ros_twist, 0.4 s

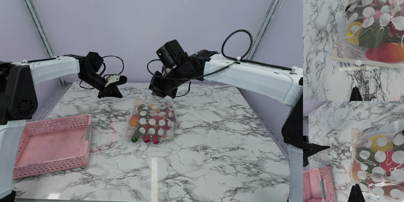R 393 -12 208, 46 46 -76, -5 -84 -54, 0. L 471 147 125, 9 -70 -71, -99 4 -17, 0. Camera -89 2 574, 76 -1 -65, 0 -100 2

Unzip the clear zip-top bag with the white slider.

right_twist: {linear: {x: 0.041, y: 0.038, z: -0.089}, angular: {x: -0.21, y: 0.13, z: 0.08}}
right_gripper: {position: 0.000}
left_twist: {linear: {x: 0.000, y: 0.000, z: 0.000}, angular: {x: 0.00, y: 0.00, z: 0.00}}
left_gripper: {position: 0.000}
